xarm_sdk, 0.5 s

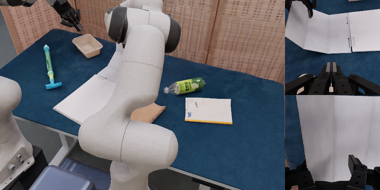R 717 64 123, 17 12 -98, -97 20 -15, 52. L 639 318 221, -1 -63 -78, -97 20 -15, 1. Camera -378 -445 884, 68 28 -67, 38 -93 0
right.set_servo_cartesian([716.8, 63.8, 123.3, -171.5, 8.6, -100.5])
right.set_gripper_position(522)
left.set_servo_cartesian([639.3, 317.7, 221.3, -168.9, -37.4, -108.6])
left.set_gripper_position(9)

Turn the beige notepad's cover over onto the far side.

right.set_servo_cartesian([782.8, 54.4, 120.5, -169.3, 7.5, -99.7])
right.set_gripper_position(850)
left.set_servo_cartesian([638.7, 317.6, 220.6, -169.0, -37.4, -108.5])
left.set_gripper_position(0)
